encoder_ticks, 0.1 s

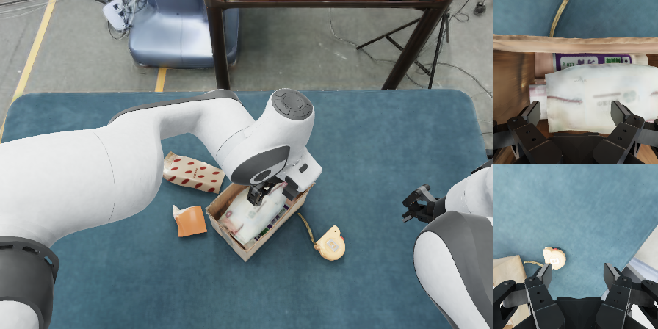R joints 12 -27 -22 -147 -12 121 8, 388 -327 283, 0 0 -100, -82 -57 0, 63. L joints 14 41 -50 -106 36 123 32, 519 -60 105, -10 5 -99, -76 64 11, 85. Camera 249 -23 888, 39 3 -92, 6 -100 -1
2180,1737,1796,370,1916,3430,2145,63,2203,2513,1482,836,2455,3442,2415,85

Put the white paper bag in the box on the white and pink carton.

2180,1737,1796,370,1916,3430,2145,63,2268,2439,1432,773,2441,3485,2420,85
